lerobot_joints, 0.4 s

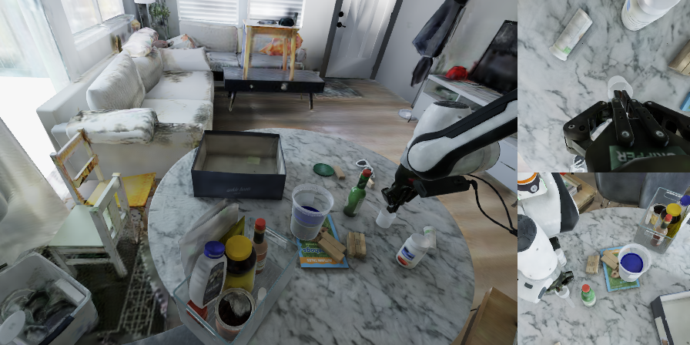R joints -23 14 -3 -136 0 151 -1, 454 -232 72, -1 -2 -100, 44 90 -2, 10. Camera 339 478 607, 57 -55 -61, -65 -75 8
{"j1.pos": -23.4, "j2.pos": 14.1, "j3.pos": -3.1, "j4.pos": -135.9, "j5.pos": 0.2, "j6.pos": 151.3, "j7.pos": -1.1, "grip.pos": 11}

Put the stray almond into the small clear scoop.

{"j1.pos": -23.7, "j2.pos": 14.0, "j3.pos": -2.7, "j4.pos": -135.7, "j5.pos": 2.3, "j6.pos": 151.1, "j7.pos": -3.3, "grip.pos": 0}
